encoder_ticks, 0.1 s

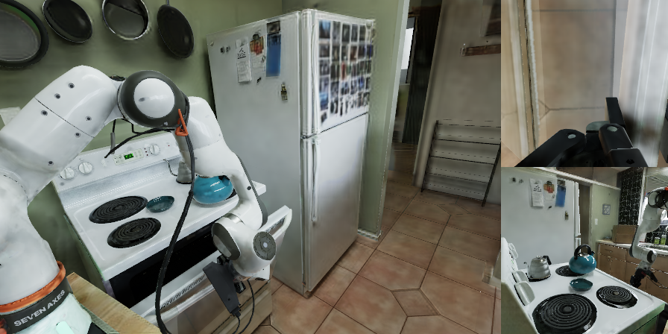R joints -24 51 -6 -120 71 131 -82, 417 -128 171, 17 62 -76, 19 74 64, 24. Camera -76 -599 837, 78 51 -36, 52 -85 -8
1774,2630,1978,683,2858,3543,1115,24

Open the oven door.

1678,2797,1935,886,2763,3424,1110,0
